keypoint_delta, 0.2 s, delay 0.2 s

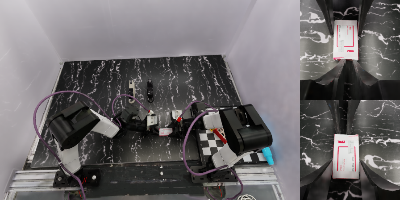R 81 816 340, -91 40 -1, -1 1 100, 40. L 20 813 335, 92 40 1, 1 -2 -100, 12. Camera 835, -2 84 55, 100 2 0

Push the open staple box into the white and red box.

R500500500500500505500500495 L499500502502498506502497497
